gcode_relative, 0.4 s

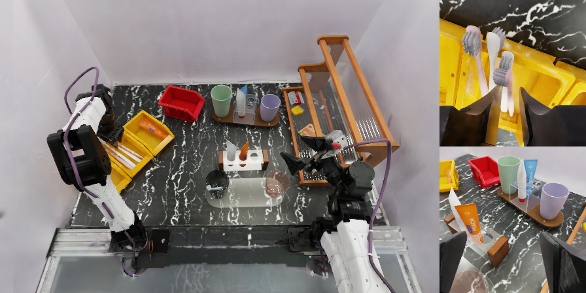R 245 -214 227, 80 60 5, 60 -80 -1, 90. L 359 442 84, 3 38 -93, 95 -30 -9, 18. Camera -123 11 849, 51 2 -86, 0 -100 -2

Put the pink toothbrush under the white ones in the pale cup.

T1 G91 G1 X0.0 Y0.0 Z0.0 A0.0 B0.0 C0.0 S90.0
T2 G91 G1 X-0.5 Y0.3 Z-0.6 A0.0 B0.0 C0.2 S14.9
